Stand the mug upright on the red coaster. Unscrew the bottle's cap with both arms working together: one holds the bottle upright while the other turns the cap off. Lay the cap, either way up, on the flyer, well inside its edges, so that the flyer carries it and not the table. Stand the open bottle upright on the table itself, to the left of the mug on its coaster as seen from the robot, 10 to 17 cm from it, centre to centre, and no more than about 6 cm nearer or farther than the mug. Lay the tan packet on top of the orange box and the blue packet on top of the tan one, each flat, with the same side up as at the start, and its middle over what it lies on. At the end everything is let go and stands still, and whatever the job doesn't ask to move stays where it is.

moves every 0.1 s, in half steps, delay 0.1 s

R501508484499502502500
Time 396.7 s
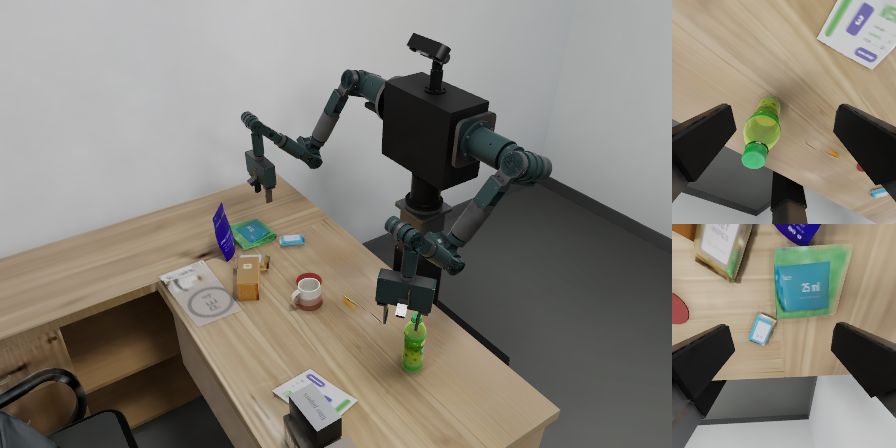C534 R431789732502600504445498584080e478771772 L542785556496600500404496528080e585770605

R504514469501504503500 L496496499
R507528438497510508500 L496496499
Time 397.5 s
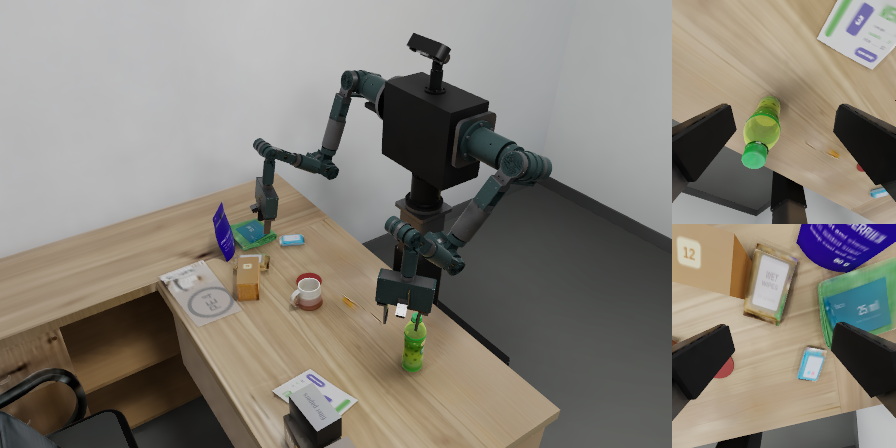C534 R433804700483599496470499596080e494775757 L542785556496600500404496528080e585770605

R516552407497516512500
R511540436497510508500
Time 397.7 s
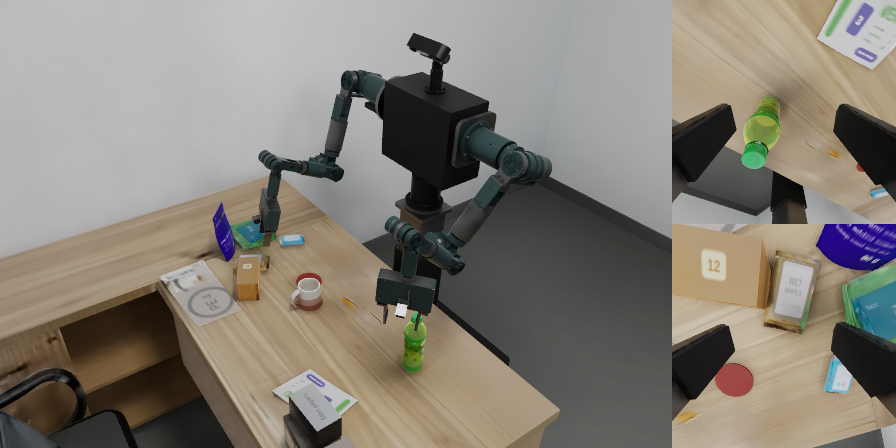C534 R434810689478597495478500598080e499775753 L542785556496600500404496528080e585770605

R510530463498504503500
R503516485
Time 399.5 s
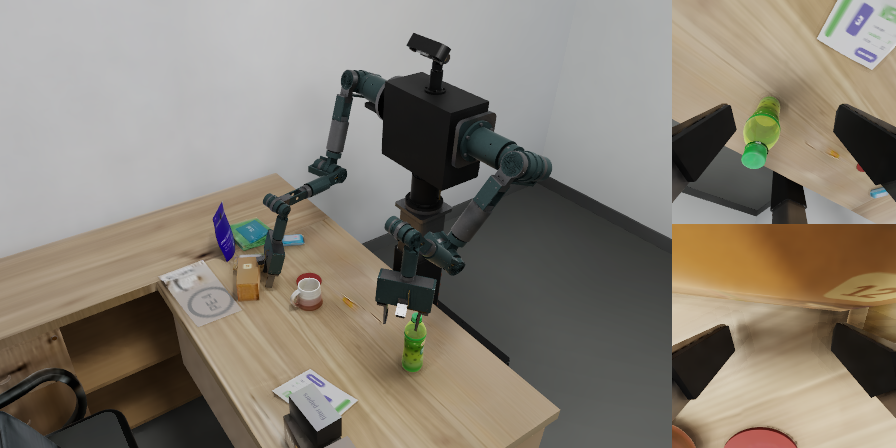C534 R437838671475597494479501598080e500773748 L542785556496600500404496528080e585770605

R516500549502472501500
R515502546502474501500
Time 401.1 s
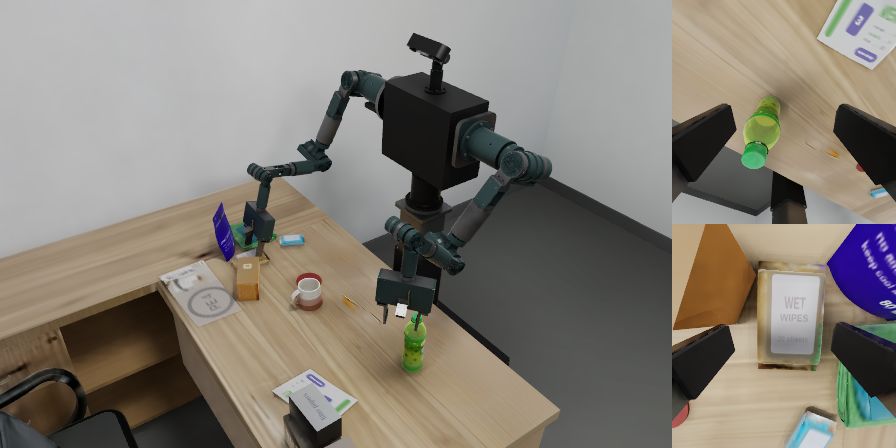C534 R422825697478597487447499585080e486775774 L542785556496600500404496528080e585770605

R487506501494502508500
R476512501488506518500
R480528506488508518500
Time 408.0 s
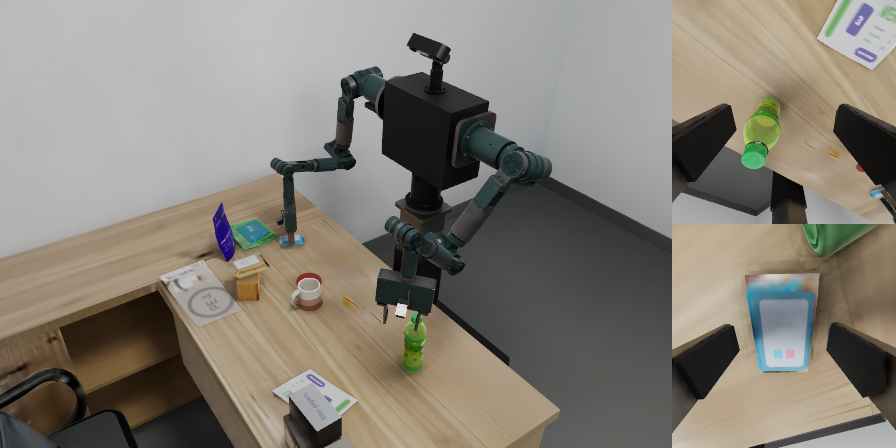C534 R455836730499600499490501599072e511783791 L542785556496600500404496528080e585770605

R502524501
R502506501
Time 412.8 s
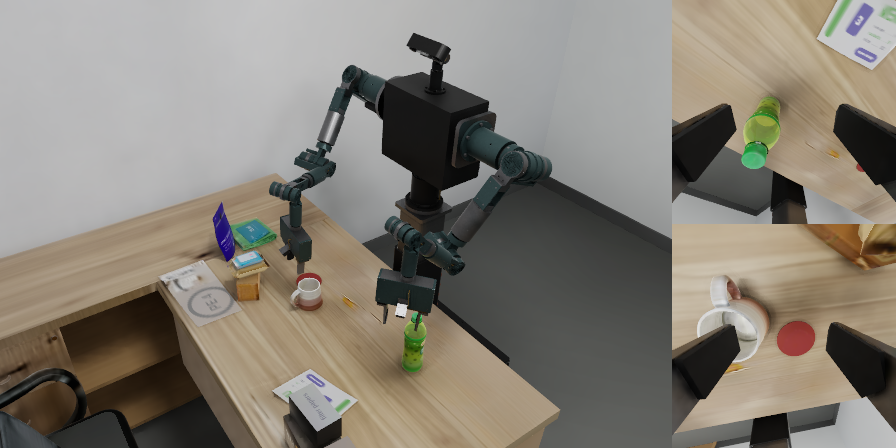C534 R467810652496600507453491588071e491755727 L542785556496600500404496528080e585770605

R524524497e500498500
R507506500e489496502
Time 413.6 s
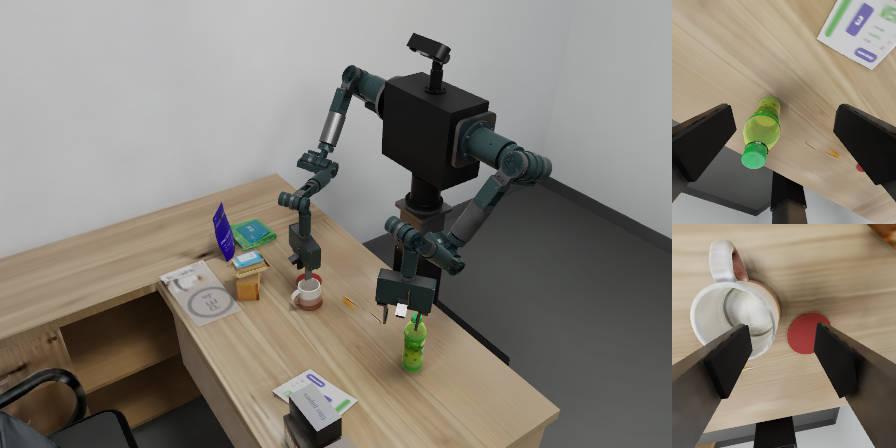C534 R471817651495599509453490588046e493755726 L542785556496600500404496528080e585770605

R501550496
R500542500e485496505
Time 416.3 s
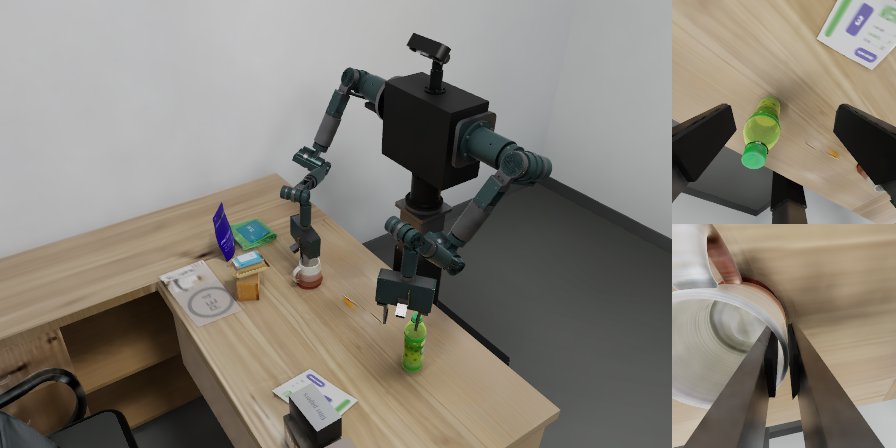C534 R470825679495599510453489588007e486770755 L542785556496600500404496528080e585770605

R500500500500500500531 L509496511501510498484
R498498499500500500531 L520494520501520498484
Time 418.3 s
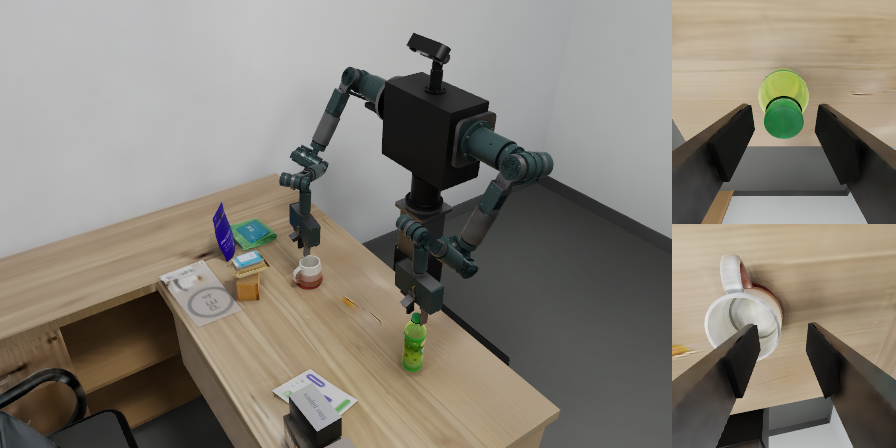C534 R470813679494599510453489588037e483767752 L555792569505600504444499583049e597777609

hold
hold
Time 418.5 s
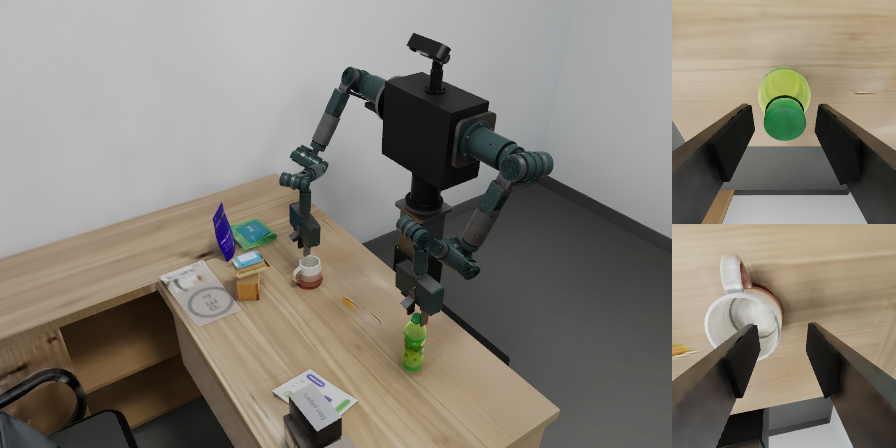C534 R470813679494599510453489588037e483767752 L555792569505600504445499583049e598777609

L500500500500500500460
L500500500500500500460
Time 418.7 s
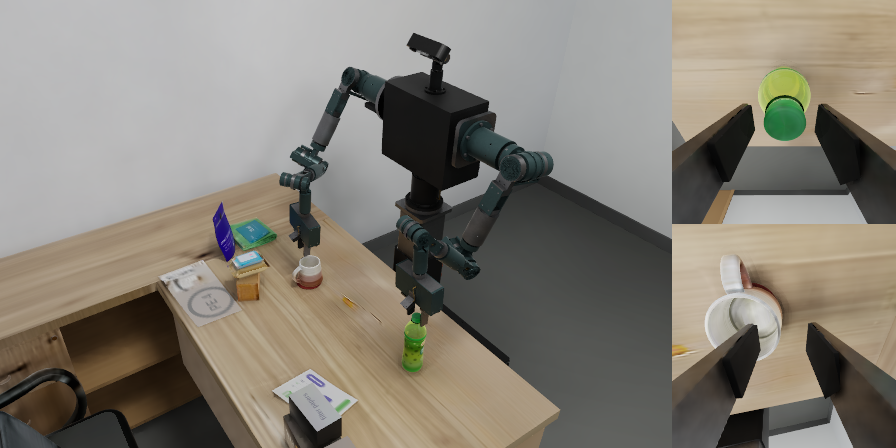C534 R470813679494599510453489588037e483767752 L555792569505600504445499583039e598777609

L500500500500500500472
L500500500500500500472e507502493
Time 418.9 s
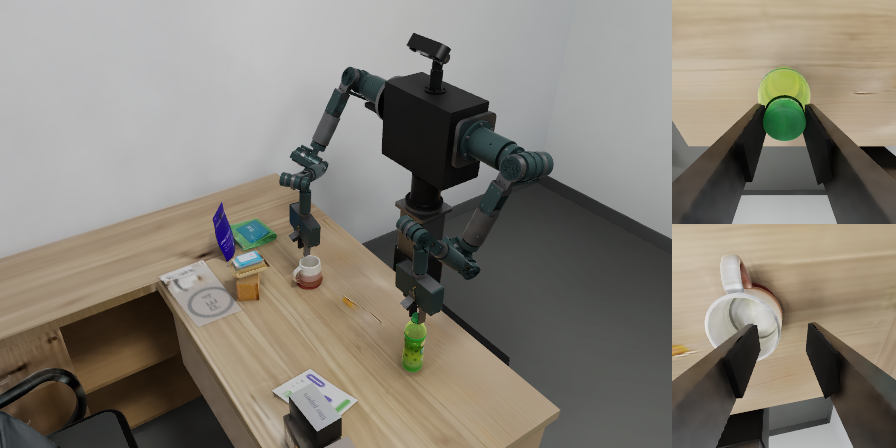C534 R470813679494599510453489588037e483767752 L555792569505600504445499583029e598777609

L500500500500500500472e507502493
hold
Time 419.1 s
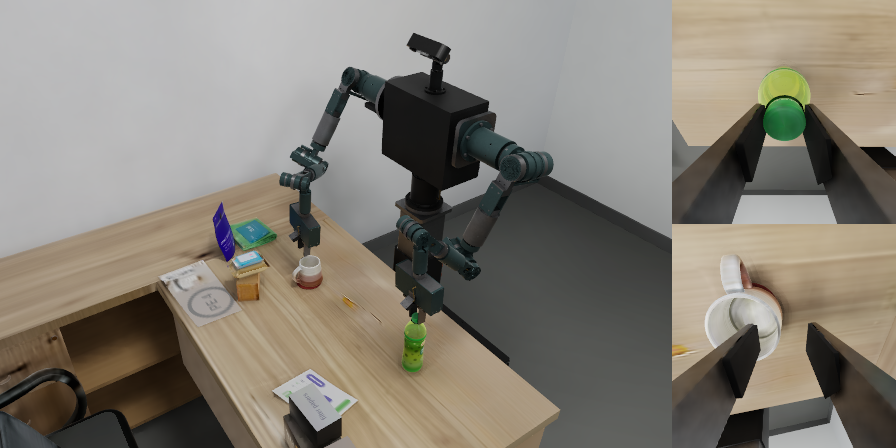C534 R470813679494599510453489588037e483767752 L555792569505600504444499583029e598777608

hold
hold
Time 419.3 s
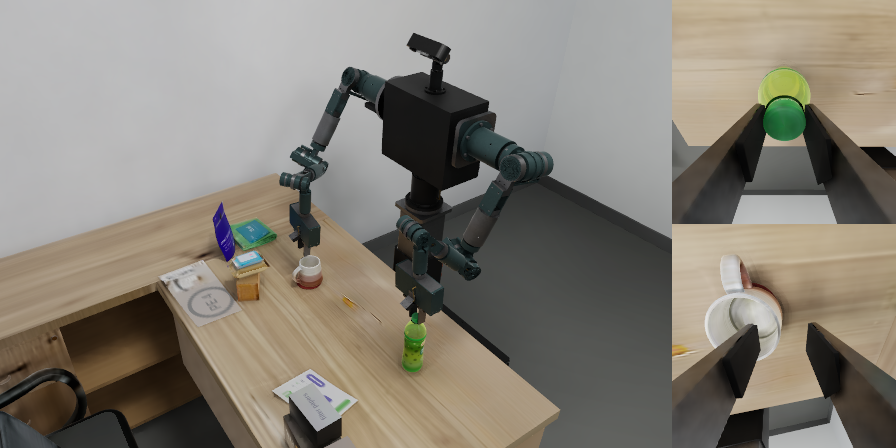C534 R470813679494599510453489588037e483767752 L555792569505600504444499583029e598777608

R500500500500500500540 L496484507500502500490
R500500500500500500540 L491468511500504500490
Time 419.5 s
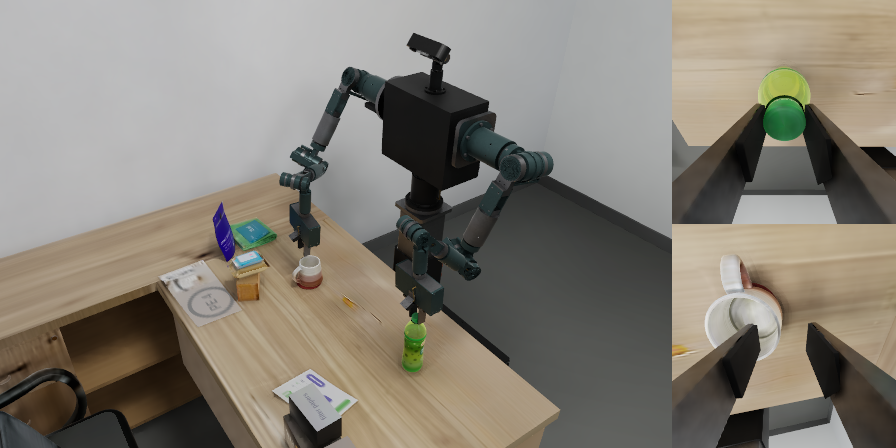C534 R470813679494599510453489588048e483767752 L555792569505600504445500583029e598777608

R512498493492496504521 L463464538499516502490
R523496484486490510500 L443466565499528502490e469488499
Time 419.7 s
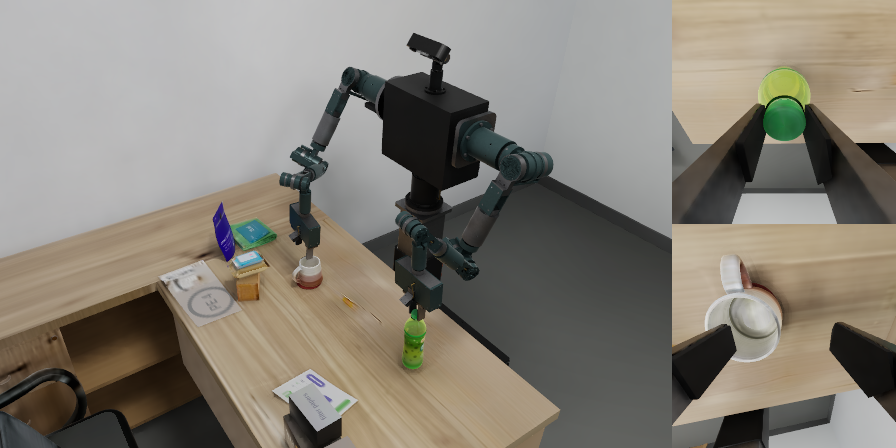C534 R470812679494599508453490588078e484768752 L554789571506600503447501585029e596776607

R536494474470478523500 L430474584500540500490e468488501
R551488462454468534500 L422480590498546499490
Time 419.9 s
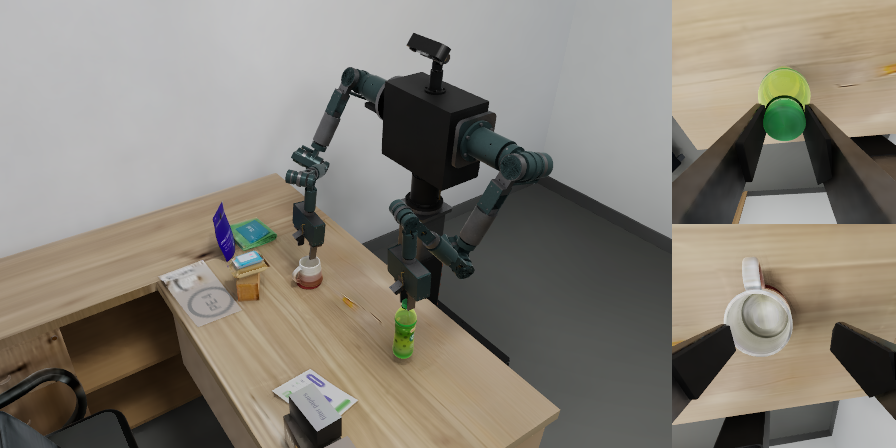C534 R473811675488599499449494586079e485769756 L547785579506600502458500591029e592775608

R558488466445460543500 L419486593500550500490
R556486465440456547500 L423492591500554500490
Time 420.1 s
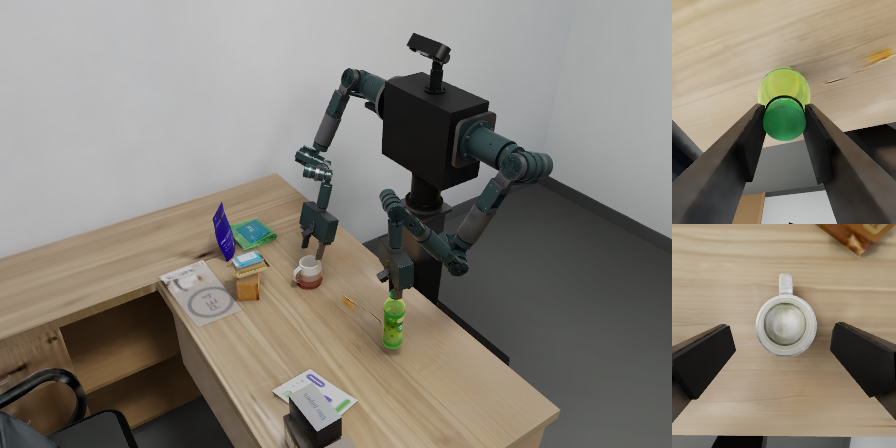C534 R478809670474594477438502579079e487773765 L539784588507600501474501597029e588773609

R565490471438454547500 L423494591500558500490e466478482
R562492471438456547500 L425496592500558500490e464474471
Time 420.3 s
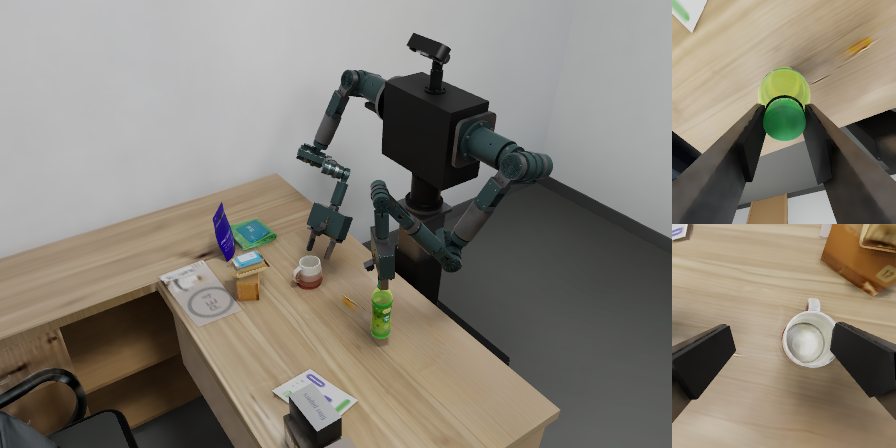C534 R484807665464579450425507566079e487775779 L530783599506600500496500600029e584771610

R563498477449460541500 L427498586497556501490
R561502476456466538500 L424500589500556500490
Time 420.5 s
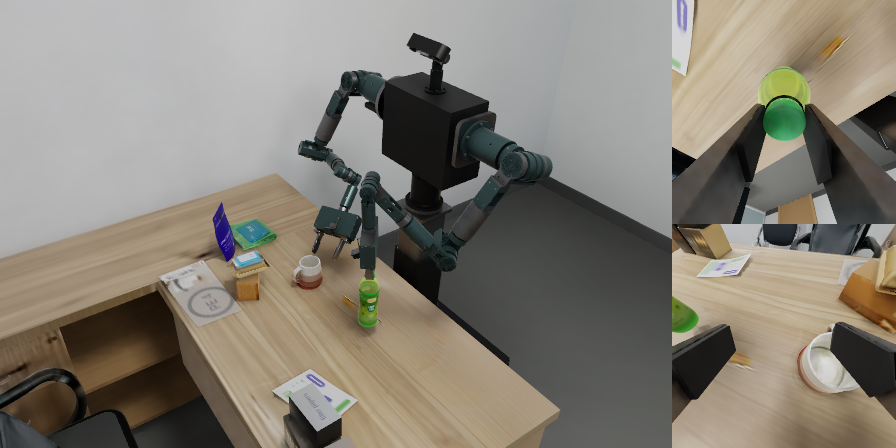C534 R489805661461557428415507552079e489775792 L522783609506600499518500598029e579768608

R545512482469476525500 L422504592500556500490e447454482
R534524492484486513500e516502520 L422506590499554502490e443446474
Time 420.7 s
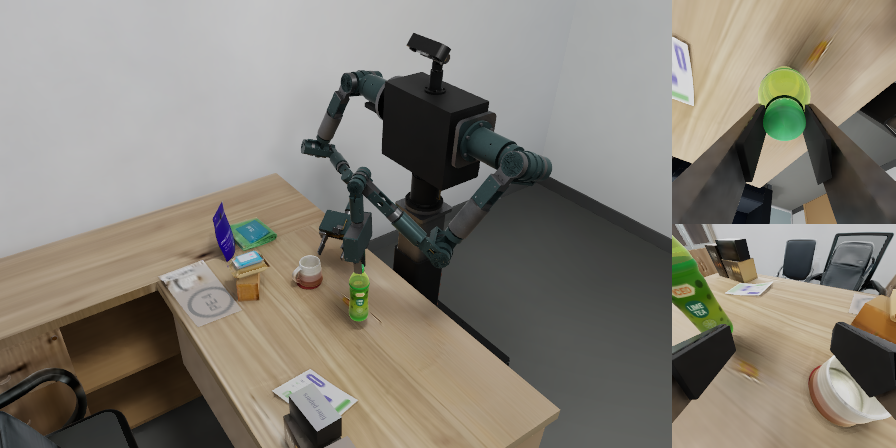C534 R495804658464540416409503541079e491775799 L513783619506600498538499592029e574764608

R514514497494494506500e502500504 L423512584497548501490
R506506499 L424516589498544499490
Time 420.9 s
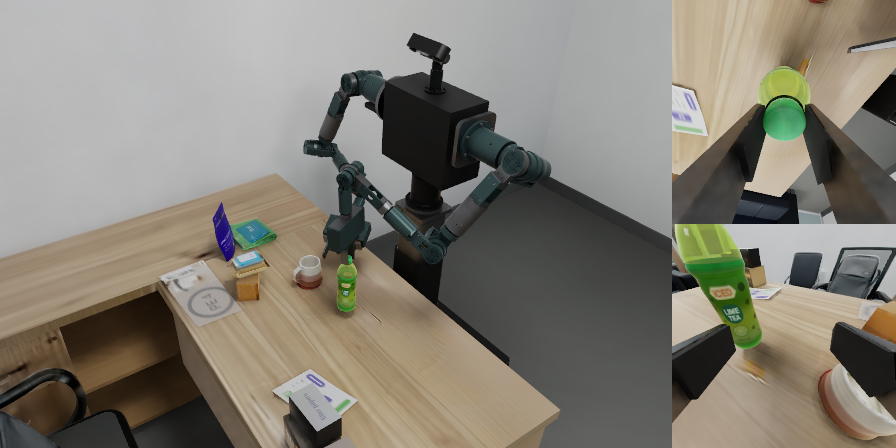C534 R498807658465535413407501538079e493775801 L505785629505600497556499583029e568759606

L439526575498532499490e452448507
L455530554500520500490e465458498
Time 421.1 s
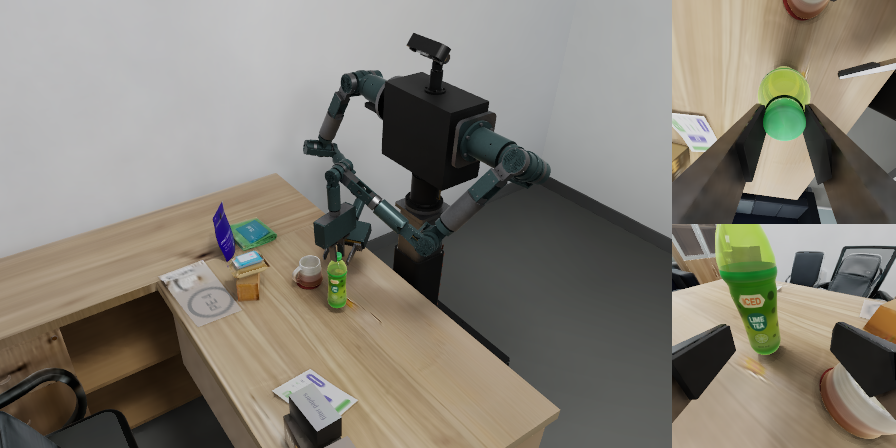C534 R498808658465535413407501537079e493775801 L497787638505600497568499574029e563753608

L477528521498510499490
L496526507
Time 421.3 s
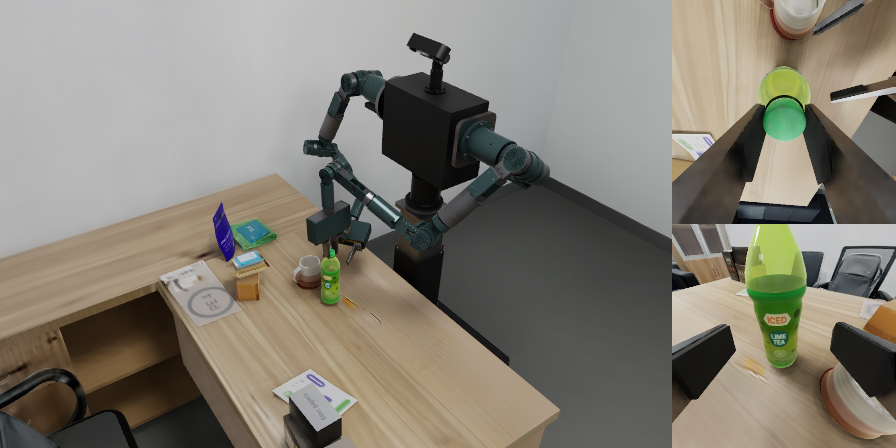C534 R498808658466535413407501537079e493775801 L493790643505600497572499569029e560750608

Re489496495 L502516501
Re489496495 L503506499e499498490
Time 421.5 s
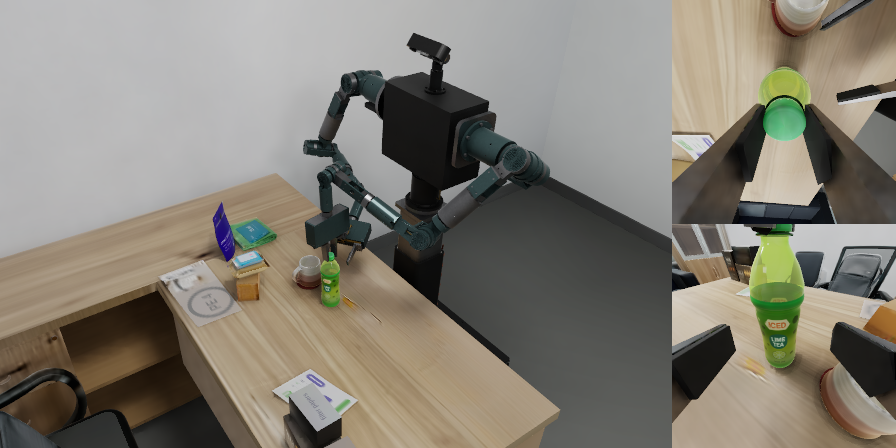C534 R498807658466535413407501537079e493775801 L493792642505600496573499569029e560750608

Le499496490
hold
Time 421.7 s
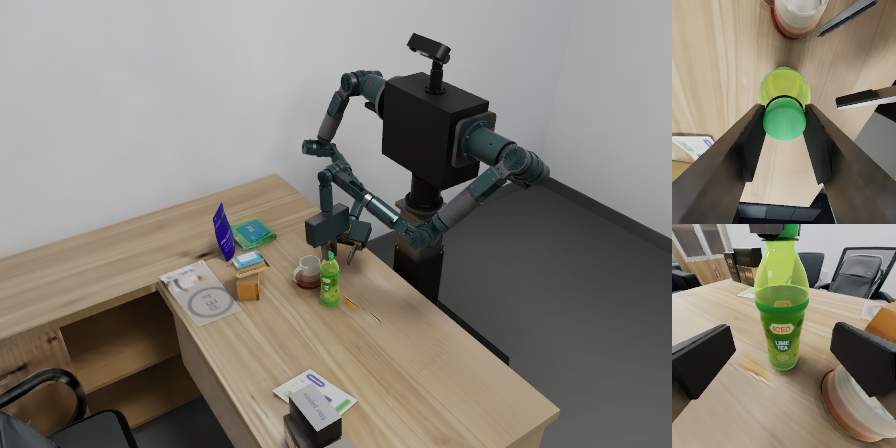C534 R498807657466535413407501537079e492775801 L492792643504600496573500568029e560749608

hold
R490506482
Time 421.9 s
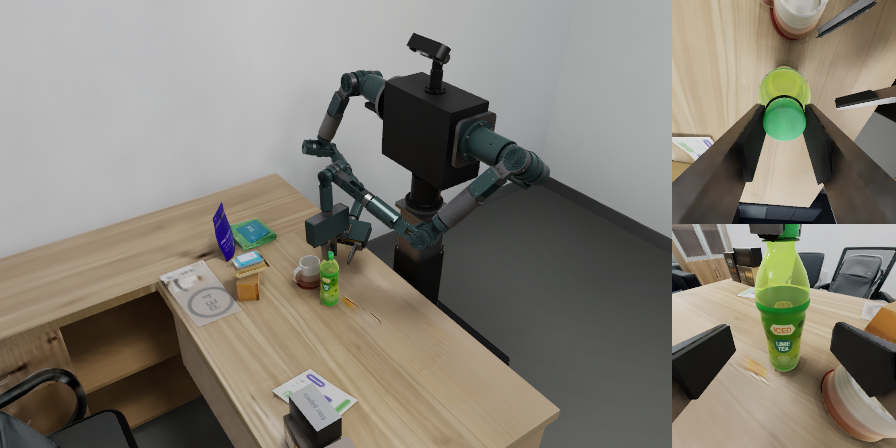C534 R498807657466535413407501537079e492775800 L492792643504600496573500568029e560749608

R484514463499500502500
R474522437
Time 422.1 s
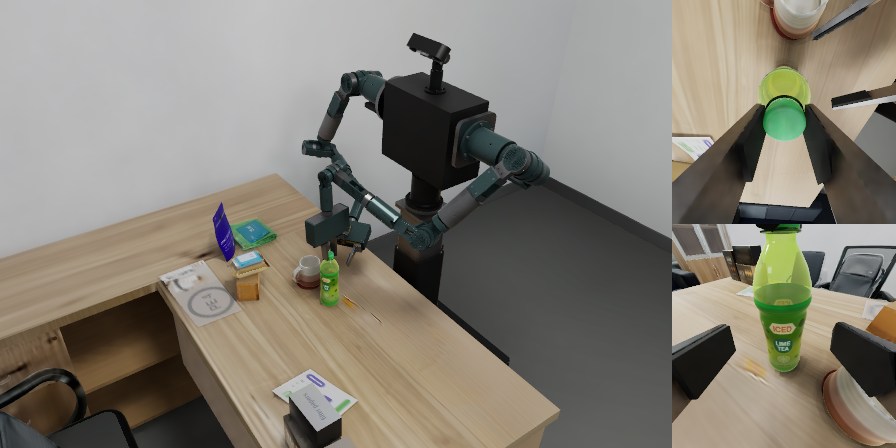C534 R497809655466535413407501537079e492775798 L492792643504600496573500568029e560749608

R469530420
R472520434
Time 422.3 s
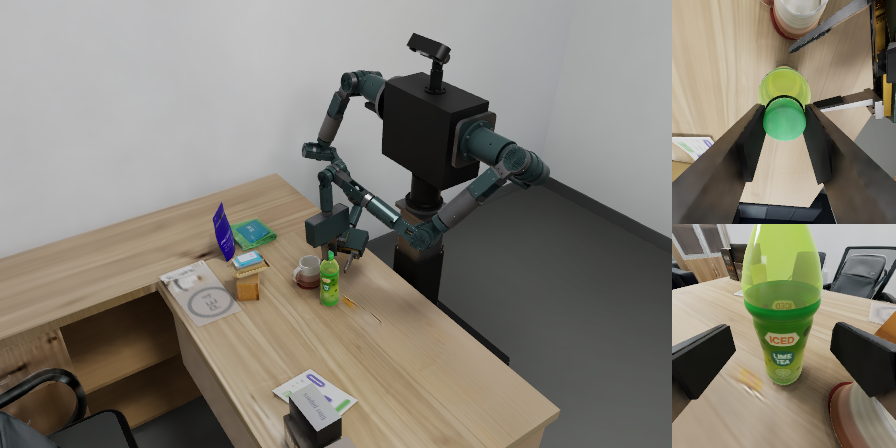C534 R495812648466534413407500536079e492776793 L492792643504600496573500568029e560749608

R482512459
R492506480
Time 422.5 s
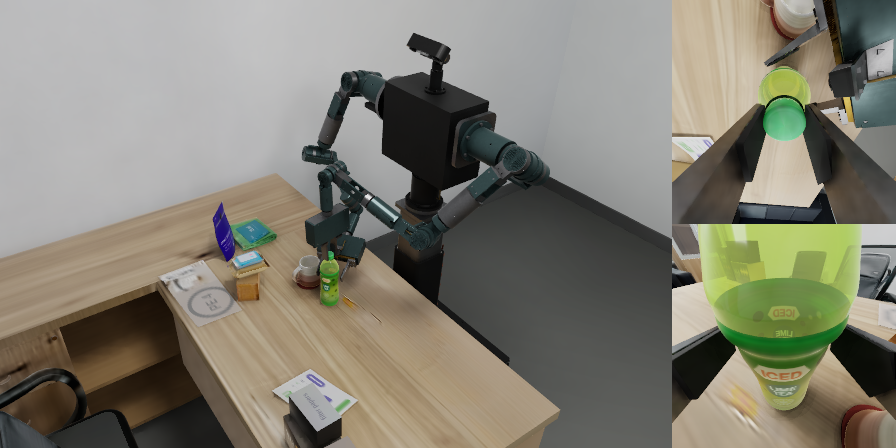C534 R492814642466534412407500537079e492777787 L492792643504600496573500568029e560749608

R499502494
hold
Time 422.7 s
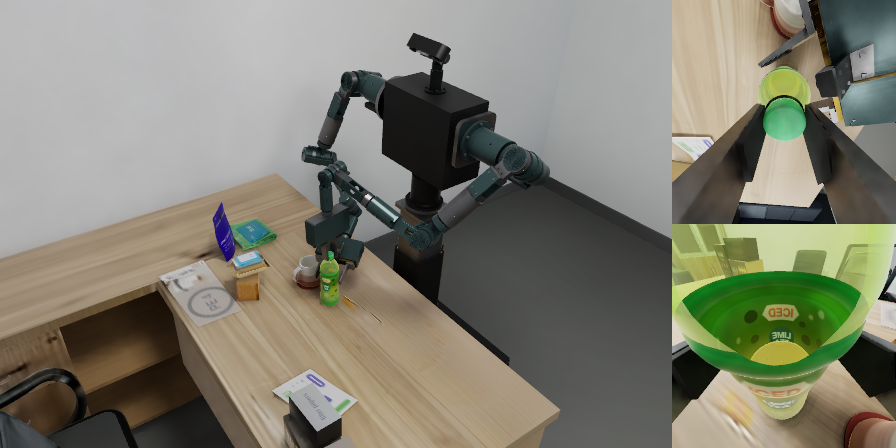C534 R491815641465535413407500537079e492777786 L492792643504600496573500568029e560749608

hold
R498498499500502500470
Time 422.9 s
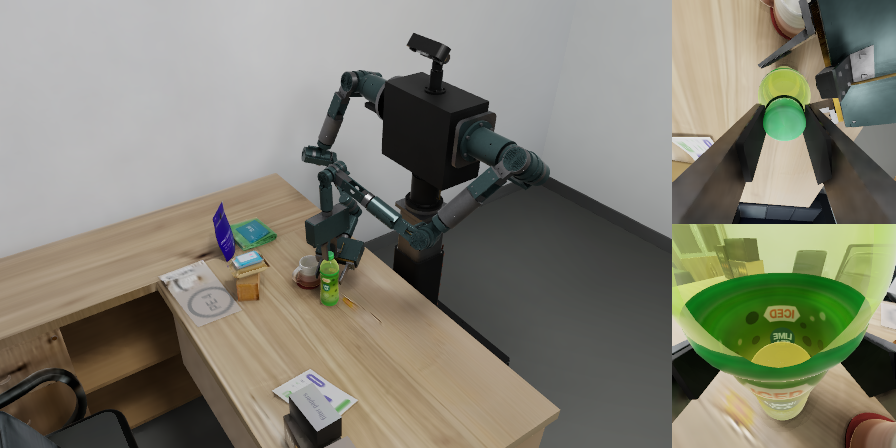C534 R491815640465535413407500537079e492777785 L492792643504600496573500568029e560749608

R500498500500502500470
R500500500498500499490
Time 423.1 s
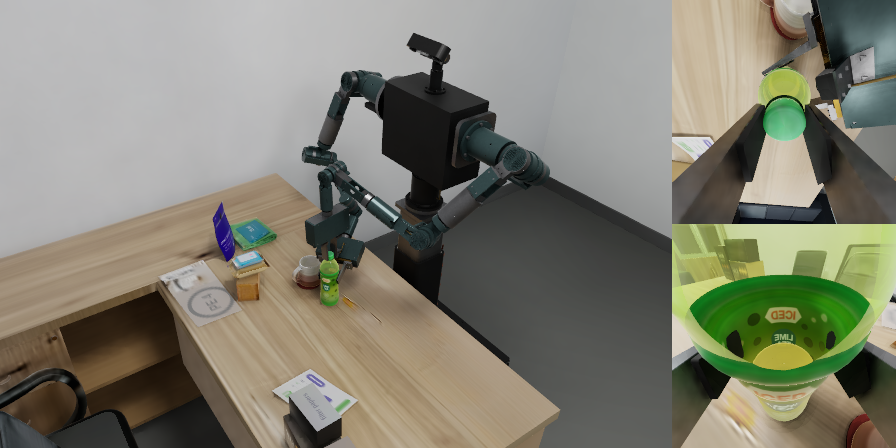C534 R491814640465534413407500537060e492777785 L492792643504600496573500568029e560749608

R499500502500500500491
R499500502500500500491
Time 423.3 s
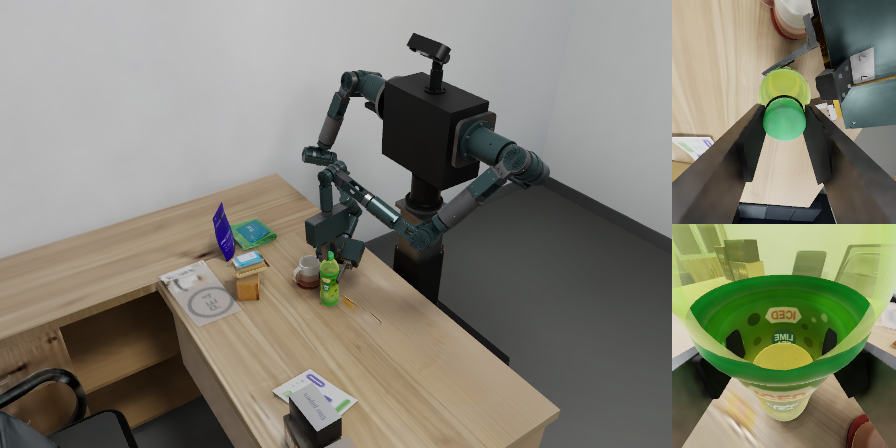C534 R491814640465534413407500537059e492777785 L492792643504600496573500568029e560749608

R500498500500500500491
R500500500
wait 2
L500500500500484500490
L500500500499468502490
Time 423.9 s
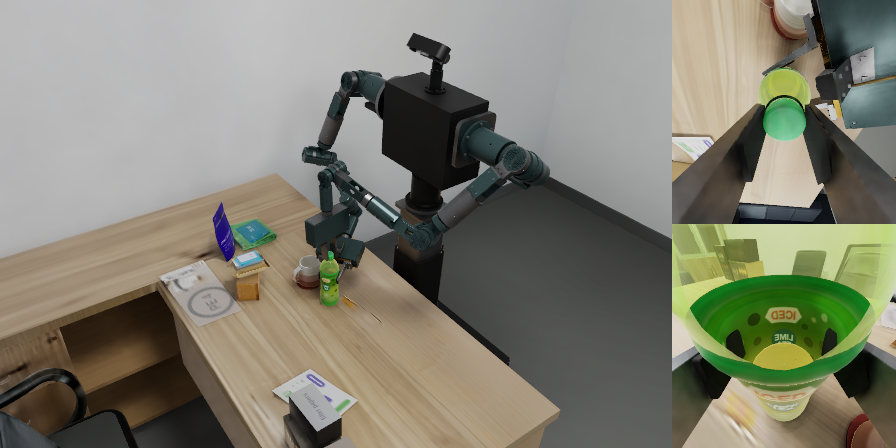C534 R491814640465534413407500537059e492777785 L492792643504600496572500570029e560749608

L501500503500446500490
L501500503500428500490e501502506
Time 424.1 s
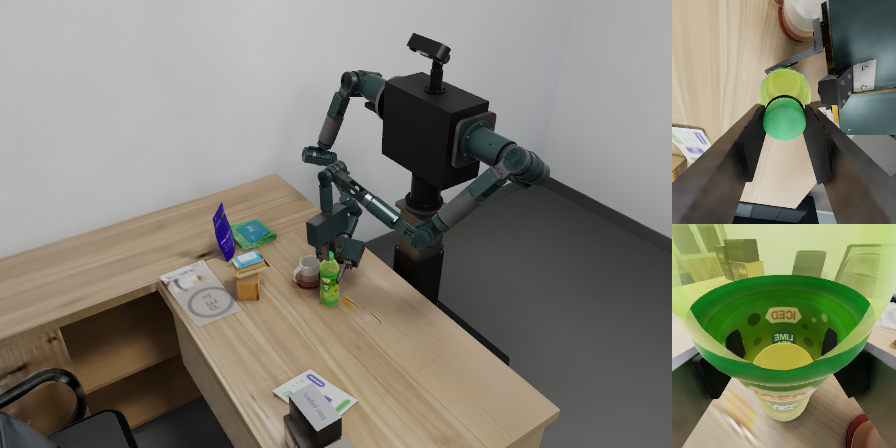C534 R491814640465534413407500537059e492777785 L492792643504600497560500580029e560750609

L499498502500418500490e499498497
L498498499500408500490
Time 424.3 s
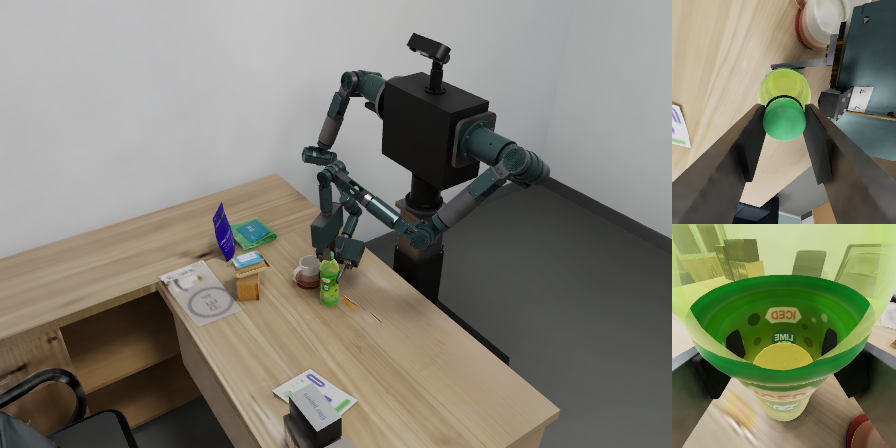C534 R491814640465534413407500537059e492777785 L492792643505600498533501594029e560750610

L500498500500404500490
L501496503500402500490
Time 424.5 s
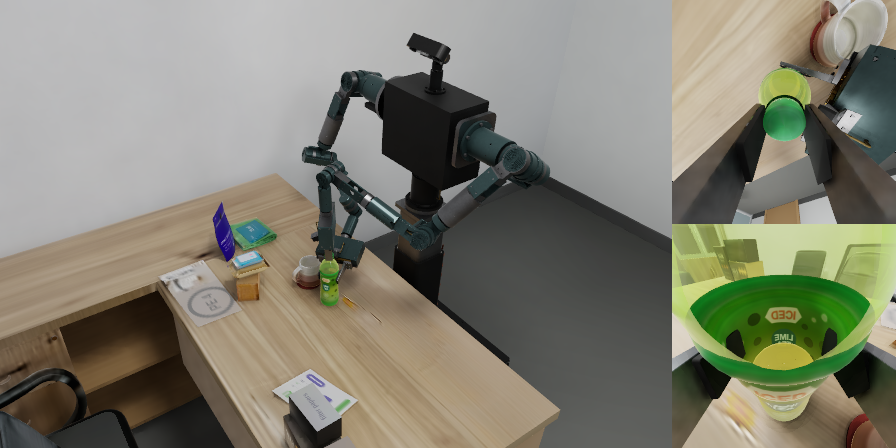C534 R491814640465534413407501537059e492777785 L492792643506600500497500600029e560750610

L499496502500402500490
L500496500502402501490
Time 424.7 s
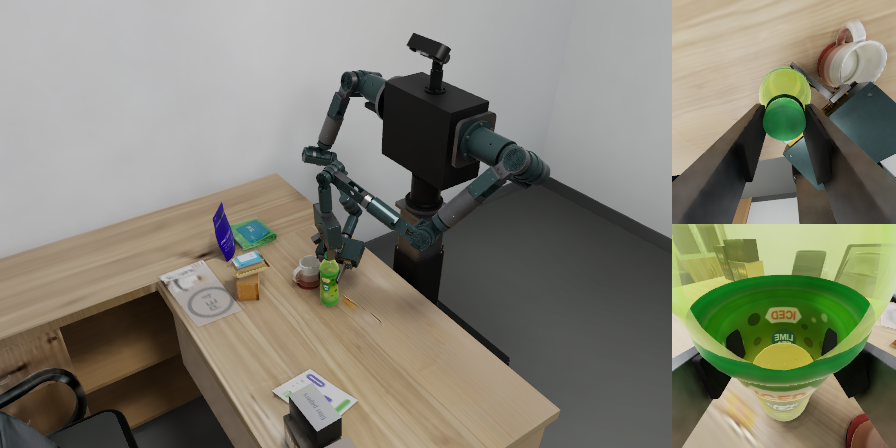C534 R491814640465534413407500537059e492777785 L492792643506600502460501592029e561751610

L500494500502406501490
L500494500500410500490e504504493
